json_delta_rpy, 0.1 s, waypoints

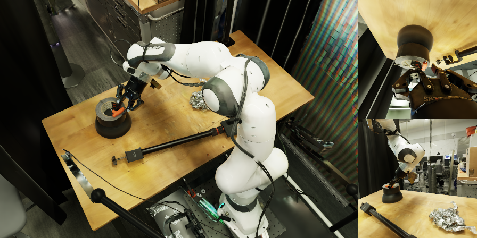R 531 271 129, -17 68 -71, -93 -34 -11, 35. Camera -265 427 1210, 49 -27 -83, -47 -88 0

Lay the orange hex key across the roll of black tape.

{"arm": {"position": {"x": -0.4, "y": -1.2, "z": 3.1}, "rotation": {"roll": 0.0, "pitch": 0.1, "yaw": -0.2}, "grip": 0.40}}
